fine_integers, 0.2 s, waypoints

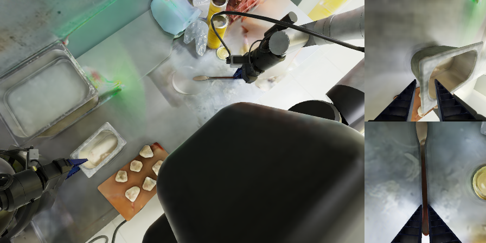R 256 -410 12, 27 31 -91, 75 -66 0, 12. L 373 277 86, 3 -56 -83, 5 -83 56, 36. Camera 138 6 784, 16 -14 -98, -67 -75 0
25585,-41016,1248,-26528,-12071,-5741,1187,37263,27673,8553,25456,695,151,3566

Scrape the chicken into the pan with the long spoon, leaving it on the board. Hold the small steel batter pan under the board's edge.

25599,-41009,1259,-26529,-12066,-5718,0,37261,27675,8551,25463,718,136,3606
